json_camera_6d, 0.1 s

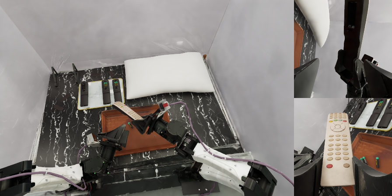R -42 97 742, -79 -51 35, 51 -20 84, 48. L -108 146 746, 23 -86 46, -8 -49 -87, 81. Camera 917, -1 -52 -85
{"right": {"position": [-0.042, 0.097, 0.742], "rotation": [0.356, -0.835, -0.419, 0.506, -0.205, 0.838], "gripper": 0.048}, "left": {"position": [-0.108, 0.146, 0.746], "rotation": [-0.970, -0.160, 0.185, -0.085, -0.491, -0.867], "gripper": 0.081}}

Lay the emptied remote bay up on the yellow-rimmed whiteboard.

{"right": {"position": [-0.043, 0.105, 0.743], "rotation": [0.541, -0.839, 0.052, 0.260, 0.226, 0.939], "gripper": 0.006}, "left": {"position": [-0.114, 0.135, 0.735], "rotation": [-0.989, -0.139, 0.056, 0.022, -0.502, -0.864], "gripper": 0.082}}
